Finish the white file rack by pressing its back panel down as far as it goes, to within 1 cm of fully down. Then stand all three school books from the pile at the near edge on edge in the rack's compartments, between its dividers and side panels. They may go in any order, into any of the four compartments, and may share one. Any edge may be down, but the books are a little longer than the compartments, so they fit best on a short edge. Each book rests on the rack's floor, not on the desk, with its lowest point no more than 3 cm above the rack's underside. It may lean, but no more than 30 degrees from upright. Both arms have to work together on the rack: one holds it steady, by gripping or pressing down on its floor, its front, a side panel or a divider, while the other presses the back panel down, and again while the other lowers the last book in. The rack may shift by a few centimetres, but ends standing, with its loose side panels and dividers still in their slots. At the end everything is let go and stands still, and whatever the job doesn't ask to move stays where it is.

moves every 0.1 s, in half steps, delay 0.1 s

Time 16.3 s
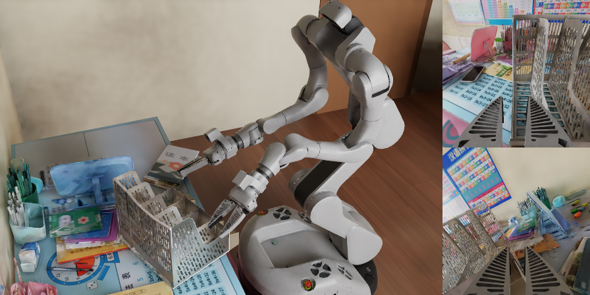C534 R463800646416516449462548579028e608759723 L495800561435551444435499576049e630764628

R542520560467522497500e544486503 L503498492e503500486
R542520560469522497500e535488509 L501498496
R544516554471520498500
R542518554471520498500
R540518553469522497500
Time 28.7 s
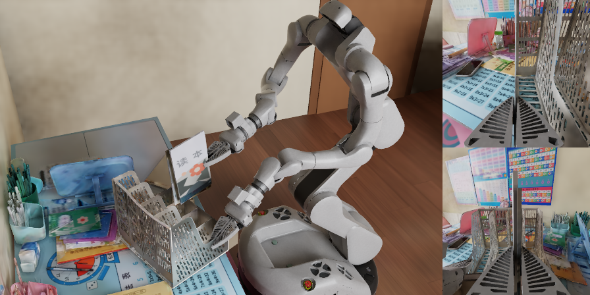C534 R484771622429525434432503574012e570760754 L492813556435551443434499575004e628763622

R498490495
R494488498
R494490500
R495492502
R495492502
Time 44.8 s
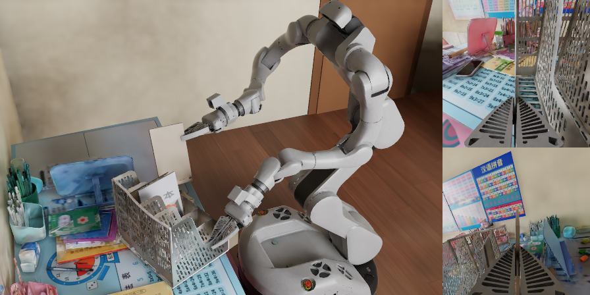C534 R464762649420512441444524580005e561747776 L492813556435551443434499575004e628763622

R505484451522486504496
R506480449519486505496
R503484469511492504496e482504481
R503490475510494502496
R505492474510492502496
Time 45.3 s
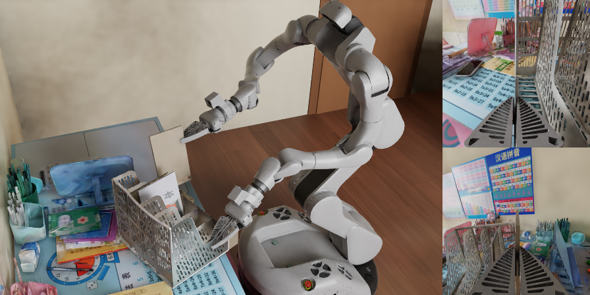C534 R464759640425519436437511577005e553747772 L492813556435551443434499575004e628763622

R503488474509492503496
R504490478508494503496
R505494481506496502496
R504494484506496502496
R503496486506496500496
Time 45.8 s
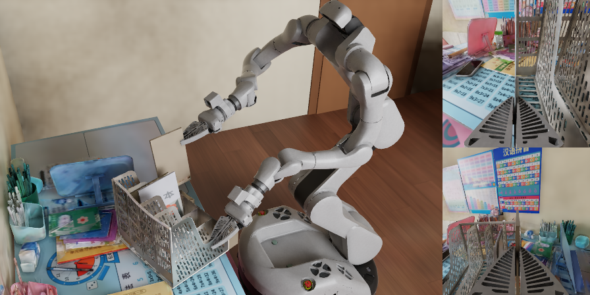C534 R464757635428523434433505575005e549747768 L492813556435551443434499575004e628763622

R503496486506496500496e497508484
R505494487506496502496e500510483
R506498489
R502496494
R499494497
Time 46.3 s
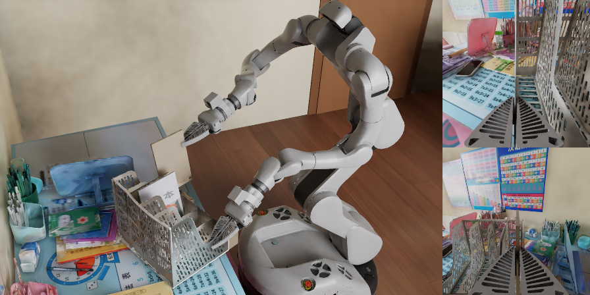C534 R465757632430526434432503573005e548748765 L492813556435551443434499575004e628763622

R498496499
R498496499
R498496499
hold
hold
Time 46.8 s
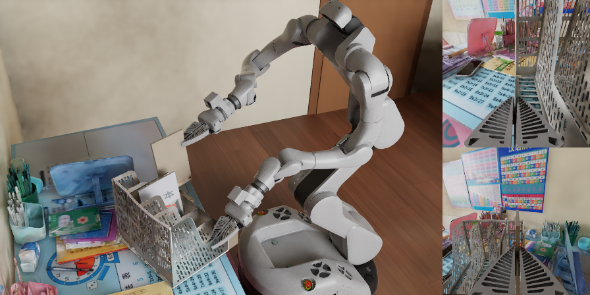C534 R464756632430525434432502573005e547748764 L492813556435551443434499575004e628763622

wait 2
R480502480
R457504459
R461502460
R461498460499498502496
R455504454
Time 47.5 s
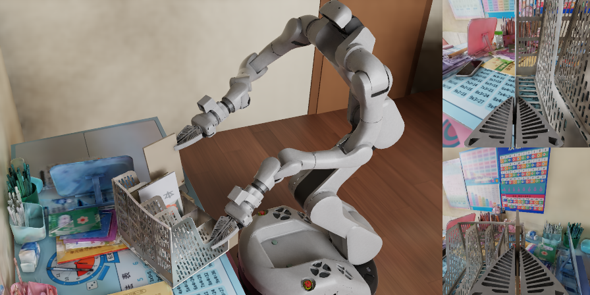C534 R458757626430525433432502573005e544749757 L492813556435551443434499575004e628763622

R450502450
R449514454e488506440
R449526458498500499496e496508445
R460528469
R466536481495500496496
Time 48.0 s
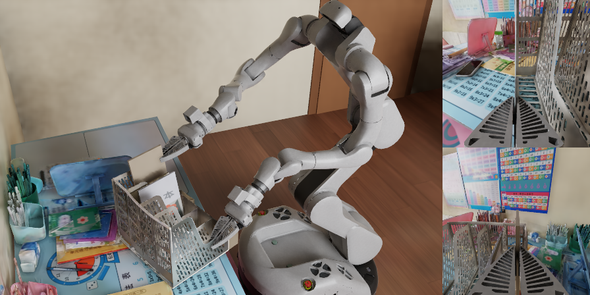C534 R445762615430525433431501572005e541750745 L492813556435551443434499575004e628763622

R470556489492500493496
R477550498494500494496
R484548498495500496496
R484546498495500496496
R487548500
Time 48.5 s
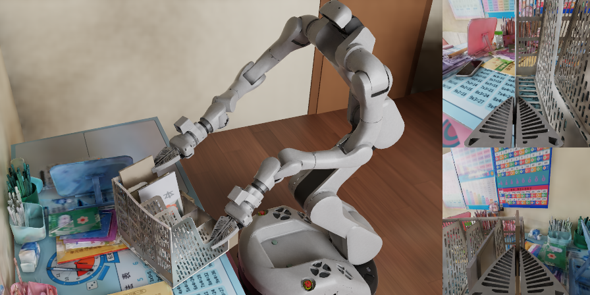C534 R438773613431525432431507572005e542751740 L492813556435551443434499575004e628763622

R492530499
R496526499497500497496e513508488
R499524497e515510488
R497524501
R497516501
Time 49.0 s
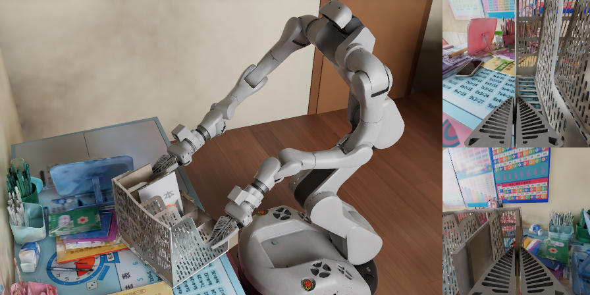C534 R437781613432525431431510572005e544752738 L492813556435551443434499575004e628763622

R497512501
R500512500
R503514499
R504514499
R504514499
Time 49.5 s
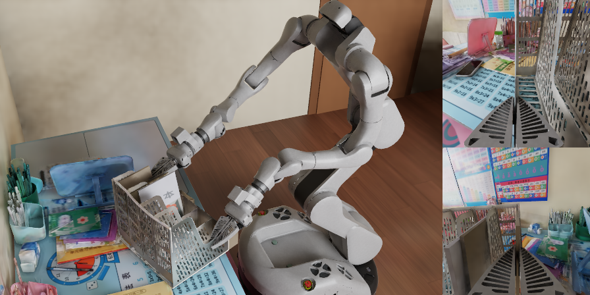C534 R436784613432525431431510572005e545753737 L492813556435551443434499575004e628763622

R503512499
R503510499
R504510499
R504510499500500500528
R504510499500500500528
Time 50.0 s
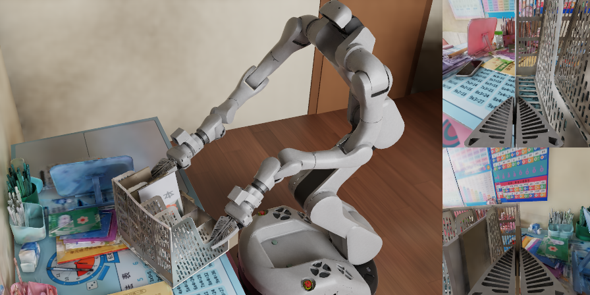C534 R436784613432524431431510572012e545753736 L492813556435551443434499575004e628763622

R504506501501500498520
hold
hold
hold
hold
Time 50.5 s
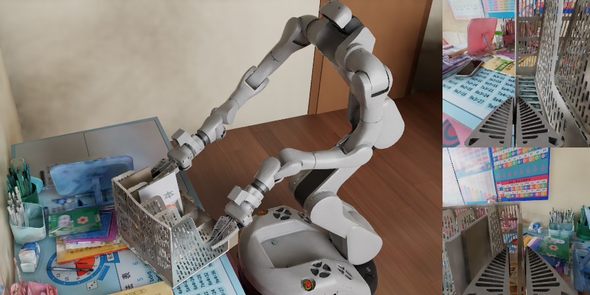C534 R436785613432525431431510572031e546753737 L492813556435551443434499575004e628763622

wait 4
R520492520 L500500500500500500531
R541484540 L500500500500500500531
R536492536 L500500500500500500521
R534494540
R540484548
R542484549
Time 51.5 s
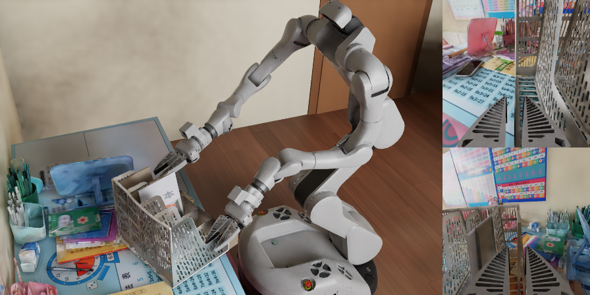C534 R445781622432524431431510572031e550754749 L492813556435551443434499575033e628763623

R538482552503500503500 L507472509
R536476558506500506500e526494558 L517446517
R533478555507500505500e524492556 L522444523
R531482550509500505500 L525448526
R527476550508500507500 L525444526
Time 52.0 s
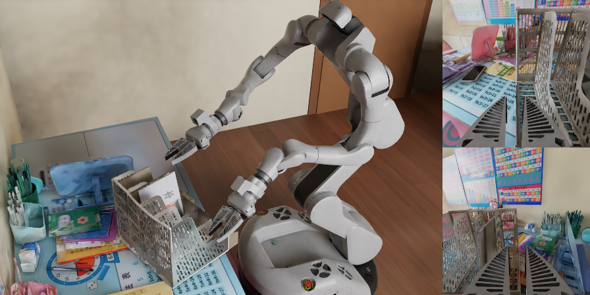C534 R453775634431524432431506572031e554752762 L495802558435550443434500575033e630764624

R523474549507498505500 L525444526
R519484537505498504500 L518460521
R508496518 L516468521
R502500505 L515468518
R497494501 L513472517
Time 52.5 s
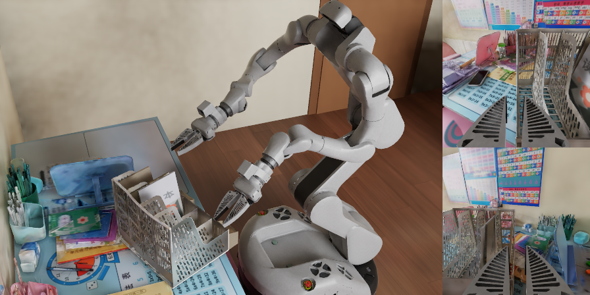C534 R458771642431525433430501572031e556748772 L499790563435551443434500575033e631764627

R498494499 L510478514
R496494499 L508484513
R496494499 L507488511
R498494499 L505490510e506500494
R498496499 L505494508e507500492
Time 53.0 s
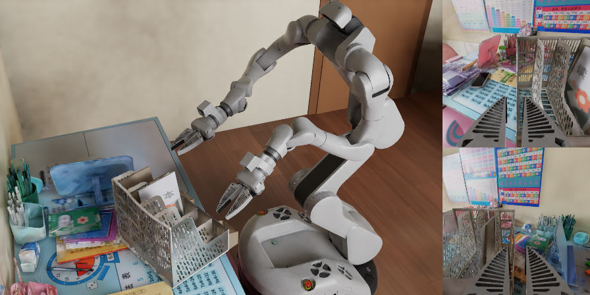C534 R457771642430525433430501572031e556748772 L502784565435551443434499575033e631764629

L504492506
L504492506
L504492508
L502494507
L500498506
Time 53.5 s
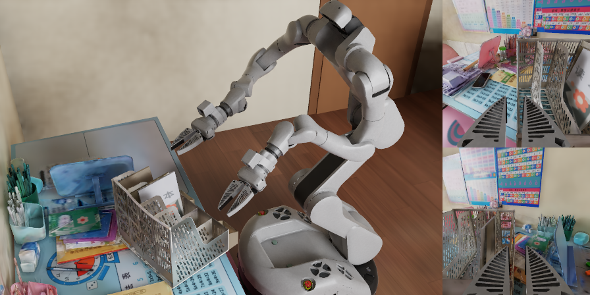C534 R457770642430525433430500572031e556748772 L503781566435551443434500575033e631764628

L500500506
L498502506
L499502504
L499502504
L499502504
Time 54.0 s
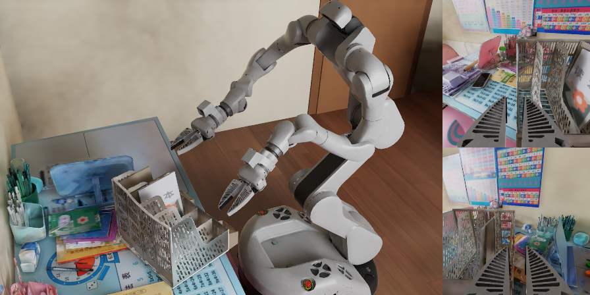C534 R457770642430525433430500572031e556748772 L503781566435551443434500575033e631764628

hold
hold
hold
hold
hold
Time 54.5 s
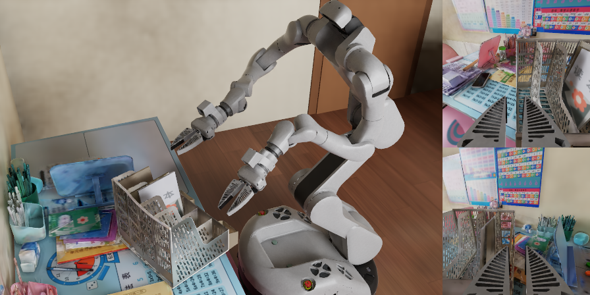C534 R457770642430525433430500572031e556748772 L503781566435551443434499575033e631764628

hold
hold
hold
hold
hold
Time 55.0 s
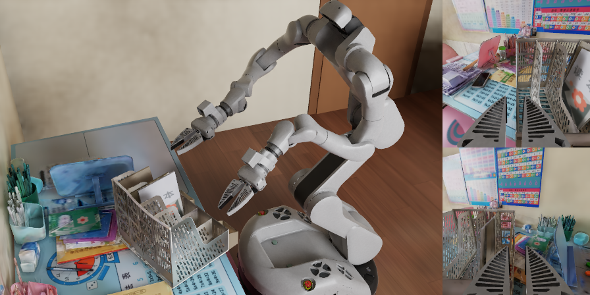C534 R457770642430525433430500572031e556748772 L503781566435551443434499575033e631764628

done
